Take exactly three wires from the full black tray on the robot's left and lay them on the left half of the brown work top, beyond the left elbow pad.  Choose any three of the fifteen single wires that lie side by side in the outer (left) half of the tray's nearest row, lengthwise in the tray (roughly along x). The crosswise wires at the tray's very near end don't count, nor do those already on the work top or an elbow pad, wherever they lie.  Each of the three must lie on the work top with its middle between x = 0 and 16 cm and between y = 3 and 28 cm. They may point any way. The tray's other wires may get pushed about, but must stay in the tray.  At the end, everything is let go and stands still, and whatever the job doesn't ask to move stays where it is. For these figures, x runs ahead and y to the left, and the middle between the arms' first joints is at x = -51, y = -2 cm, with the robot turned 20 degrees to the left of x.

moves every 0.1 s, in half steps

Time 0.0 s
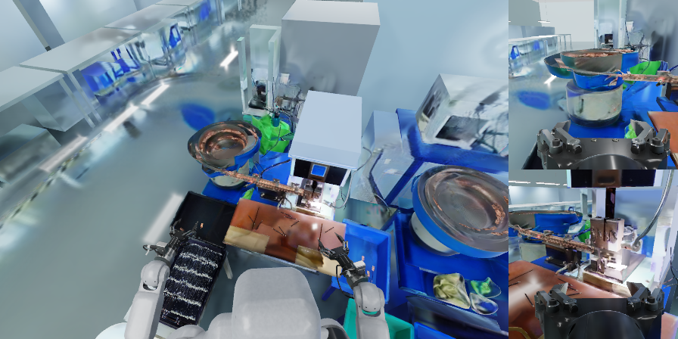C548 R578754372473528592596498528088e592765217 L412755395522527594597500477089e385762239

L502508498498502500500e494494500
L508532494492506502500e482478497
L517568487482510503500e462454494
L519602475472514505500e446430496
L516632459462516506500e436406499
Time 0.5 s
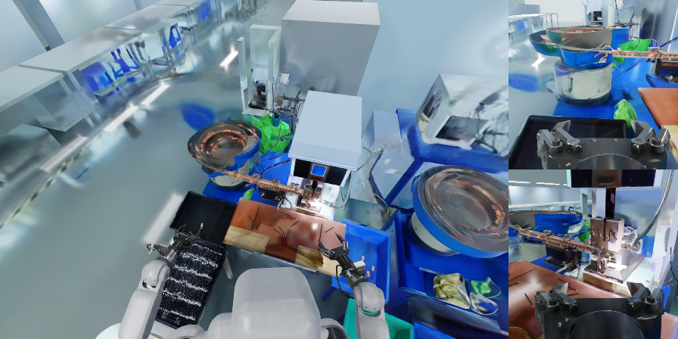C548 R578754372473528592596498528088e592765217 L415770391529541586595498469089e377750238

L507654440456516508500e432386509
L492670420450516510500e433370521
L473678397444514509500e440358537
L450674378441510513500e451352554
L426660364441506517500e465350572
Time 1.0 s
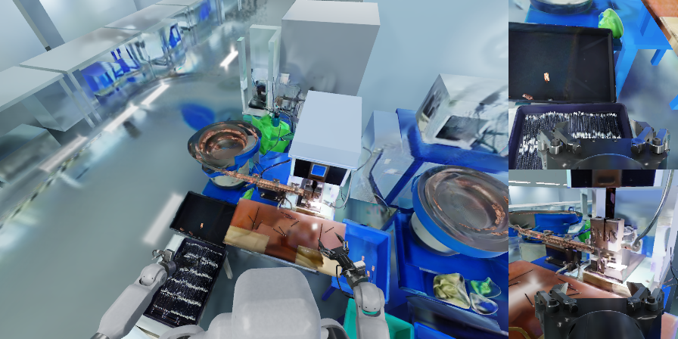C548 R578754372473528592596498528088e592765217 L410812367533577554592488462089e362716248

L406640358441502519500e480356589
L388614359445500524500e497368602
L380586368451500526500e511384611
L371558384457498526500e525398609
L376534406465498526500e533418606
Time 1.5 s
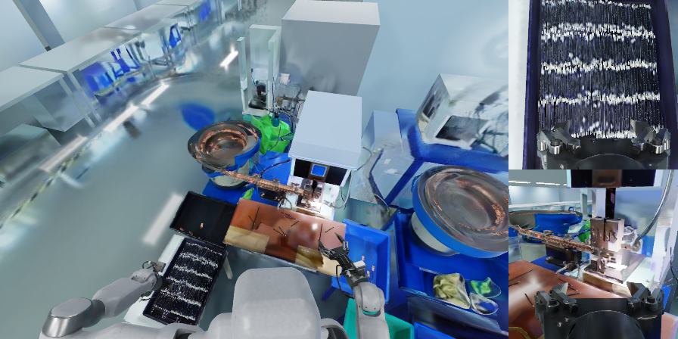C548 R578754372473528592596498528088e592765217 L382834335514598515594491467089e363686273

L389518425471500527500e536438596
L408506444477500521500e534456580
L432500465483500515500e529470561
L455498480491500512500e518484537
L482498491e507494514
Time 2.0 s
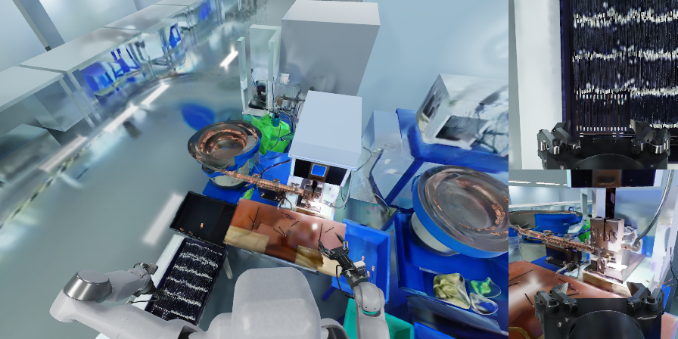C548 R578754372473528592596498528088e592765217 L364835325500600500595500468089e370676289

L496500494
hold
hold
hold
L502514500500500500460
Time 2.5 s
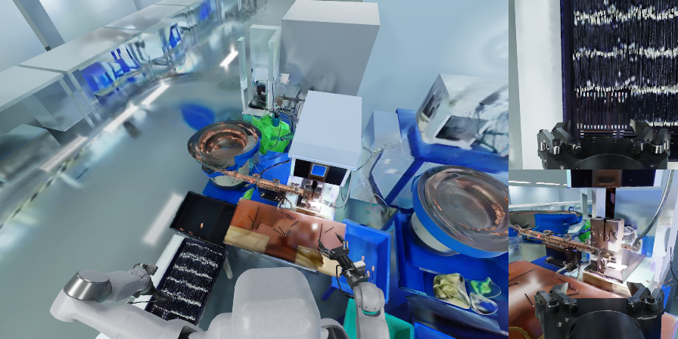C548 R578754372473528592596498528088e592765217 L364836324499600500595501468083e370677290

L502528498500500500460
L504546492500500498460
L504556490500500498461
L502556490498500500473
L500554492498500500486
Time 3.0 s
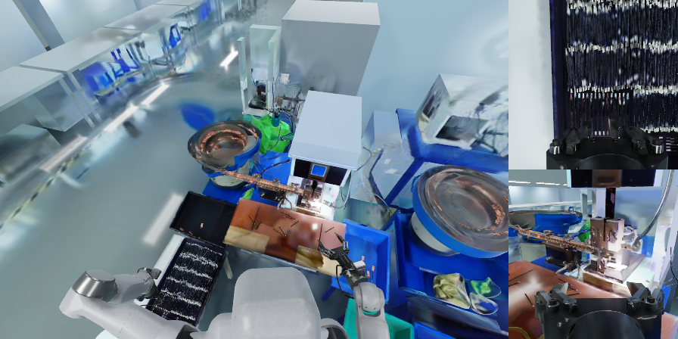C548 R578754372473528592596498528088e592765217 L365847323500600500595500468022e369686293

L500544496
L498534498
L498522502
L498516502
L500508502
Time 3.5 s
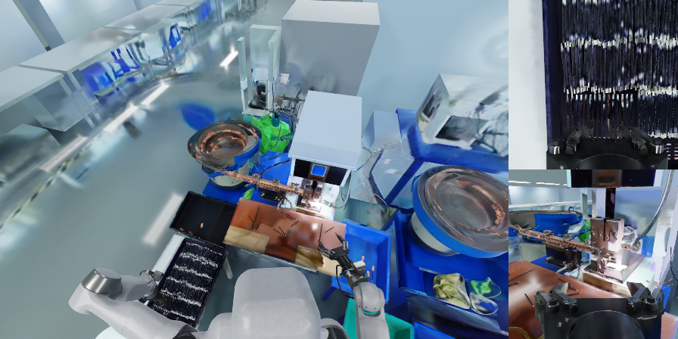C548 R578754372473528592596498528088e592765217 L365854322500600499595500468021e369692296

hold
hold
hold
L500504502
L500506502
L500508502
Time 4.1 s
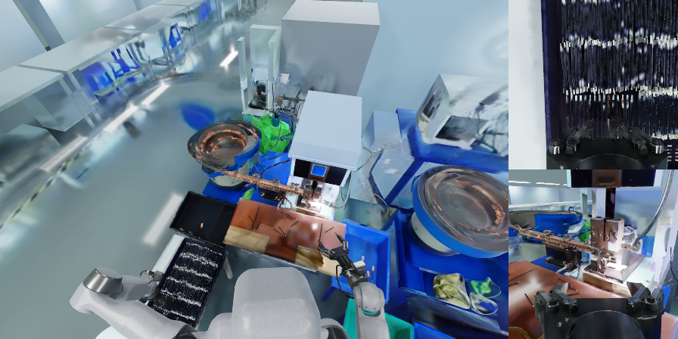C548 R578754372473528592596498528088e592765217 L365855322500600499595500468021e369693297

L500508502
L498508500
L498506500
L500504500
L500504502
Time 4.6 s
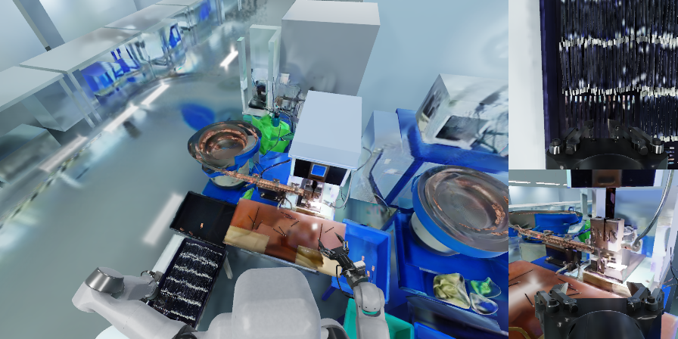C548 R578754372473528592596498528088e592765217 L365856322500600500595500468021e370694298

L500502502500500500487
L500500500500500500487
L500500500500500500492
hold
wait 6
L500488500
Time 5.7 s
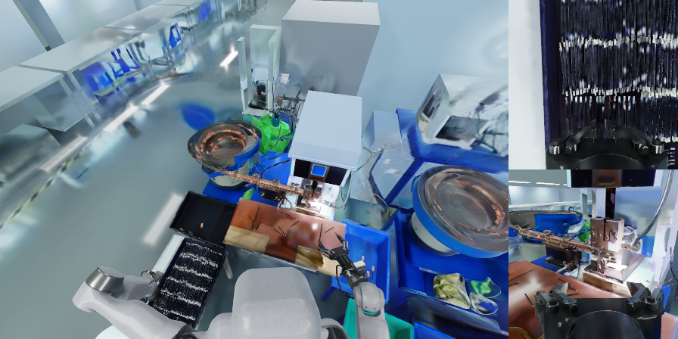C548 R578754372473528592596498528088e592765217 L365856323500600500595500468012e370693297

L500476500
L502452502
L506432504
L519412525502510500490
L530400539502520500490
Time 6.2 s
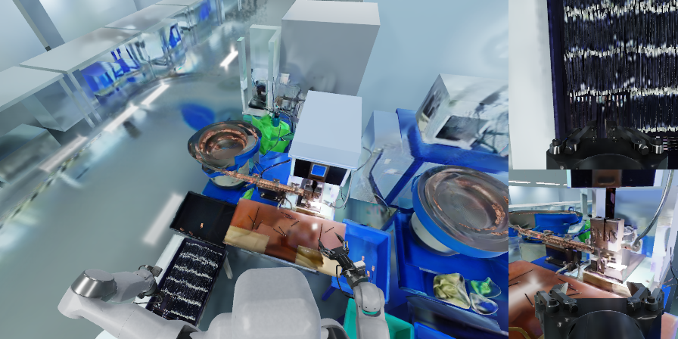C548 R578754372473528592596498528088e592765217 L367840326500600499593500463012e370681293

L545392560502528500504
L553392570500534500500
L562400579500538500500e566416545
L564406581502538500500e572422549
L570414581500538500500
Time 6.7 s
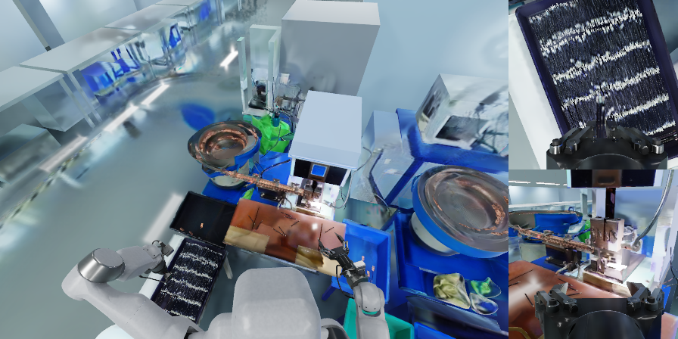C548 R578754372473528592596498528088e592765217 L383815344500600499577499436012e384661301

L576418586500538500500
L580422590502538502500
L582426590502536502500
L588432588502536500500e578464542
L590436590502538500500e580470542
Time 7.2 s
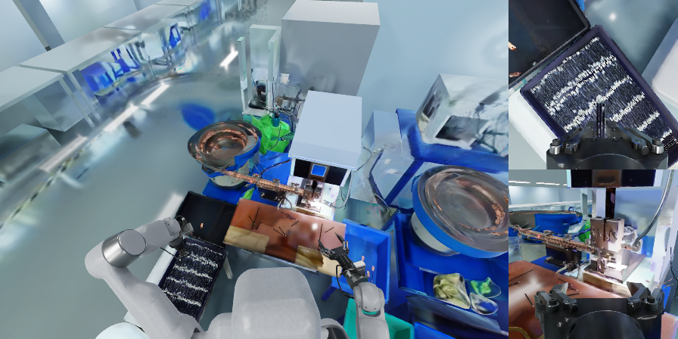C548 R578754372473528592596498528088e592765217 L405796366500600499551499414012e402650310

L592442588502538502500
L596446586502538500500
L604452583500538500500
L606456585502536500500
L612464583502538500500
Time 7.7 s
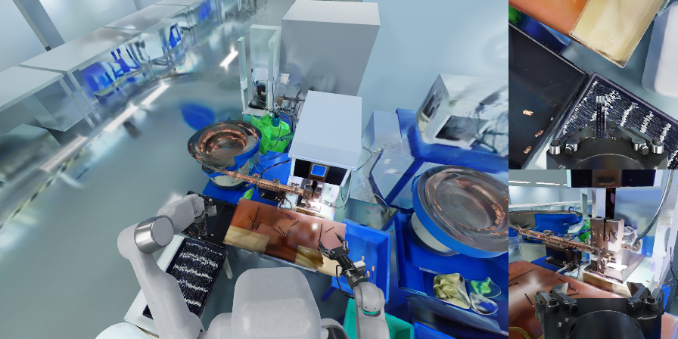C548 R578754372473528592596498528088e592765217 L431783387500600499519499402012e420648320

L612470579502538500500
L619480576502536500500e548534546
L621488572502536500500e542546548
L619500562500534498500
L612508555500532500500
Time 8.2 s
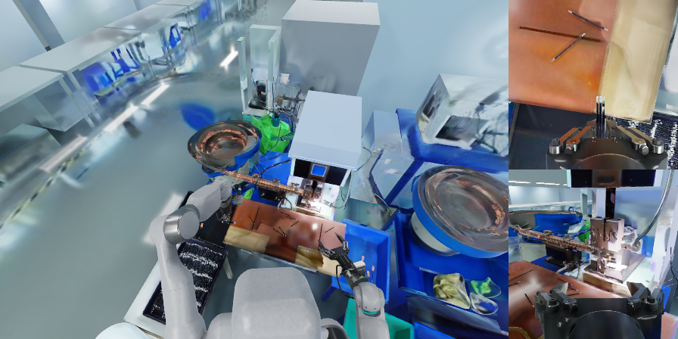C548 R578754372473528592596498528088e592765217 L461780404500600499486499401012e434656331

L586516542502522500500e530552537
L571520531502514500500e511552531
L549520516498506496500
L534518512
L512510507
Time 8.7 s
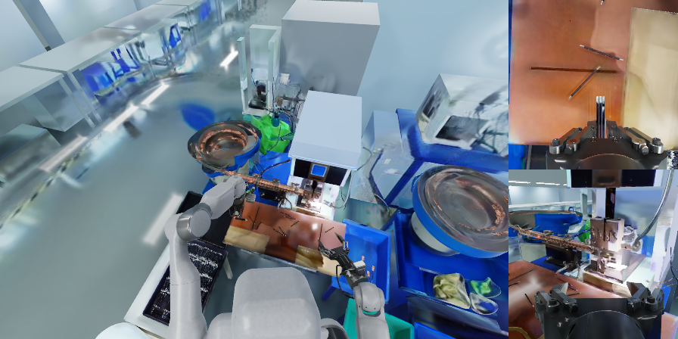C548 R578754372473528592596498528088e592765217 L474784410500600500477500403012e439666337

L504504502e490510504
L500500500e488508501
hold
hold
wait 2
L498510500
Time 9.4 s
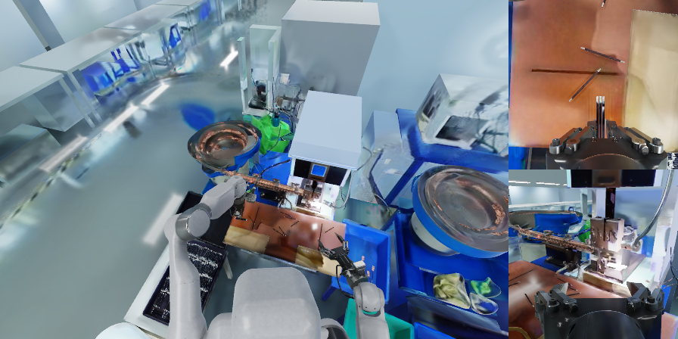C548 R578754372473528592596498528088e592765217 L474784410501600500477500403012e438667338

L498518500
L498526500
L498526502e475530511
L498520502e470532509
L508514498
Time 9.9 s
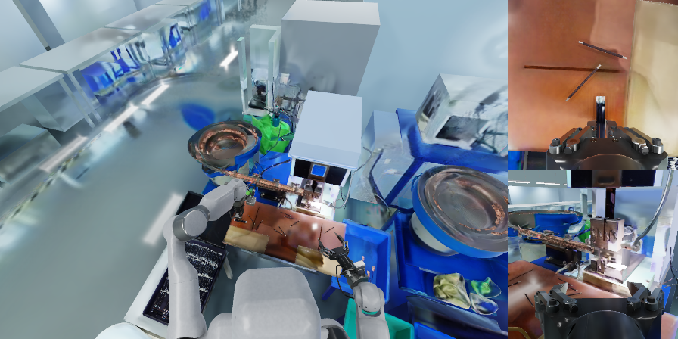C548 R578754372473528592596498528088e592765217 L474790410500600499477499403012e435672340

L508506500
L502504502
Le484514503
Le484512501
L506500500
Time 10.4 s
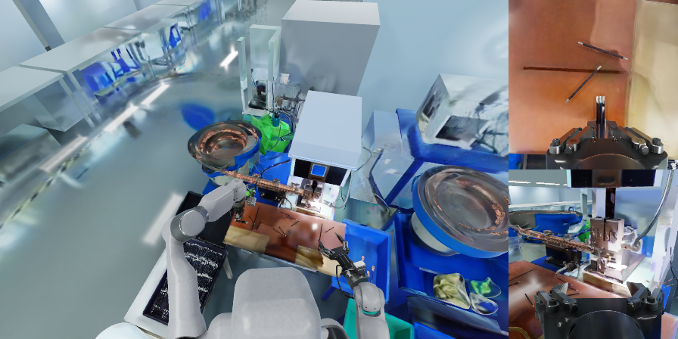C548 R578754372473528592596498528088e592765217 L474791409500600499477499403012e433675340

L504498500
hold
hold
L500500500502500500514
L500500500500498500511
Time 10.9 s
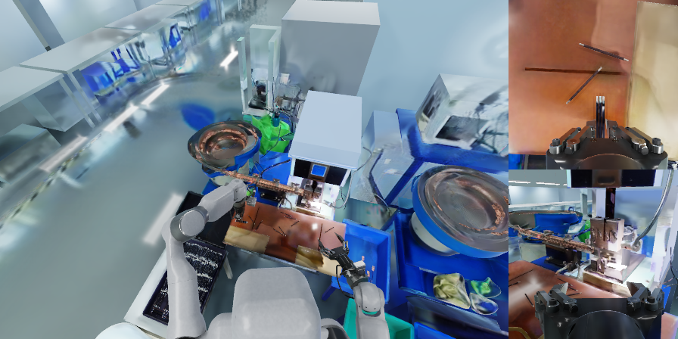C548 R578754372473528592596498528088e592765217 L474791410500600500477500403018e433674340

L500500498500500500507
hold
hold
hold
hold
L500492502
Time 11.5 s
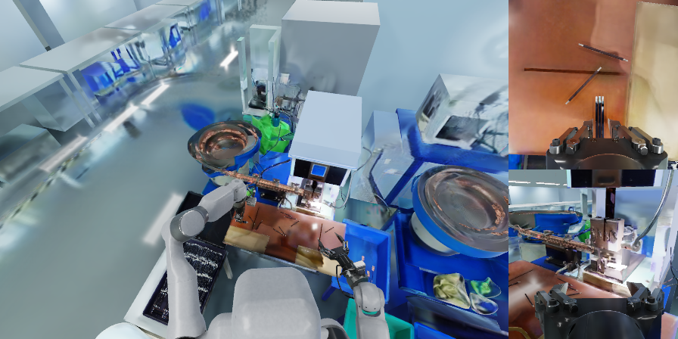C548 R578754372473528592596498528088e592765217 L474791410500600500477500403022e432674340

L500484500
L498464498500500500538
L496448496500500500538e480484489
L494438496500500500526e475480485
L494436490500500498509
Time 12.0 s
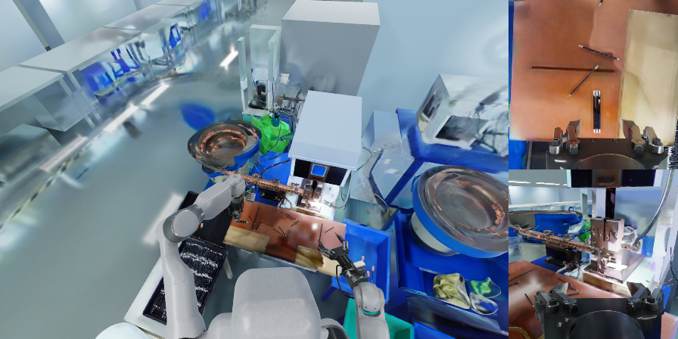C548 R578754372473528592596498528088e592765217 L473779409500600500477500403058e429670338

L490450492
L490464494
L494484494
L498494496
hold
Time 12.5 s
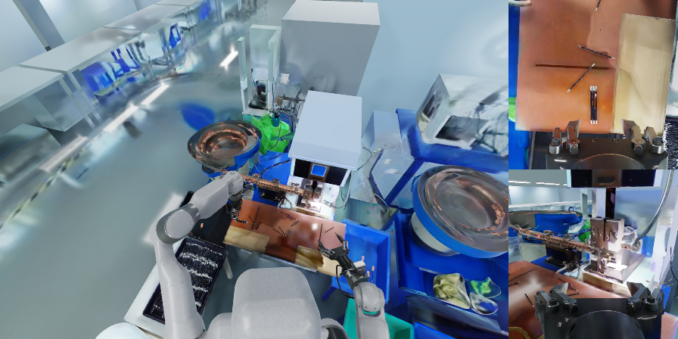C548 R578754372473528592596498528088e592765217 L471773408500600501477501403059e427666335

hold
hold
hold
hold
hold
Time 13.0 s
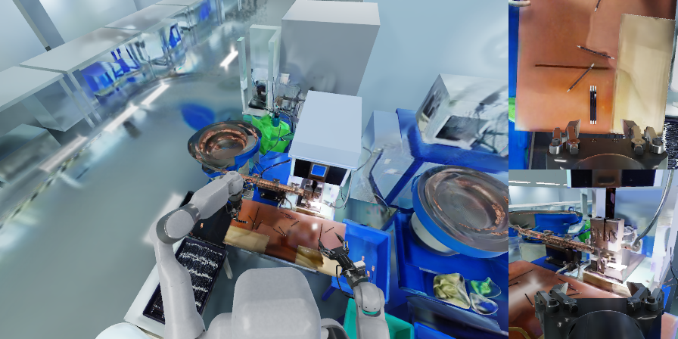C548 R578754372473528592596498528088e592765217 L471773407500600500477500403060e427666335

hold
hold
hold
hold
hold
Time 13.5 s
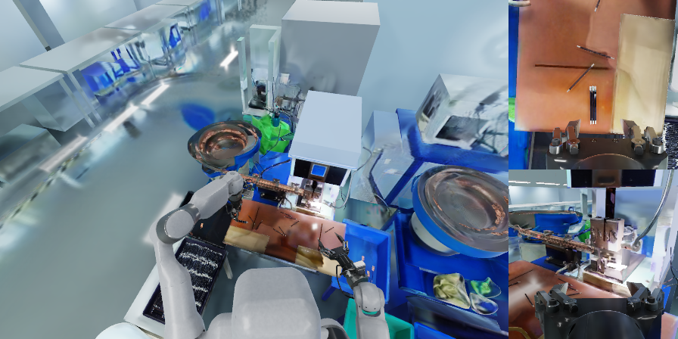C548 R578754372473528592596498528088e592765217 L471773407500600500477500403060e427666335

hold
hold
hold
hold
hold
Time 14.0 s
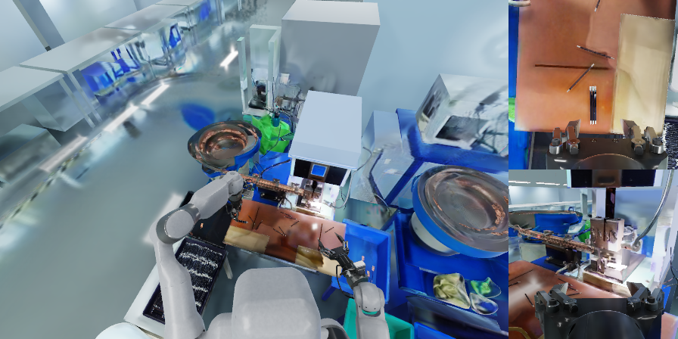C548 R578754372473528592596498528088e592765217 L471773407500600500477500403060e427666335

done
